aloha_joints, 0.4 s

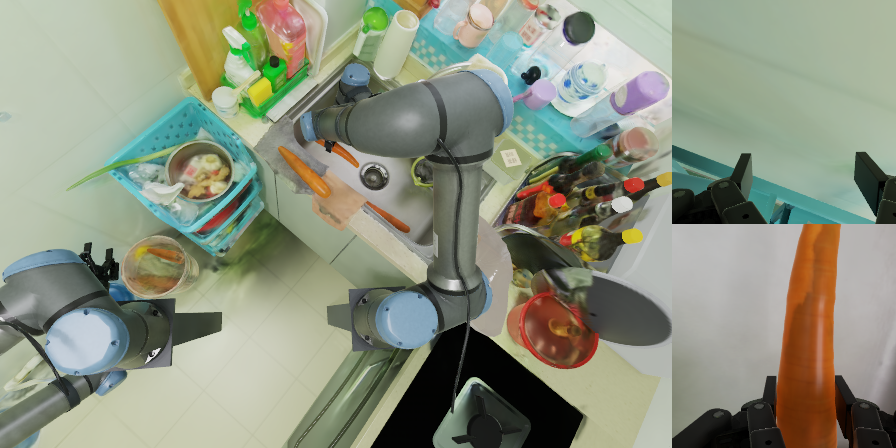R joints -74 -138 -99 -41 99 136, 594 -224 696, -18 11 -98, -84 50 21, 39. L joints 39 -179 -137 -34 36 60, 264 531 624, 99 6 -11, 8 35 93, 71. Camera 34 -57 1748, 25 -15 -96, -6 -99 14
[0.687, -3.123, -2.390, -0.588, 0.631, 1.050, 0.81, -1.285, -2.406, -1.727, -0.724, 1.720, 2.367, 0.44]

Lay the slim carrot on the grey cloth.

[0.687, -3.123, -2.390, -0.588, 0.631, 1.050, 0.80, -1.243, -2.067, -1.875, -0.919, 1.632, 2.554, 0.00]
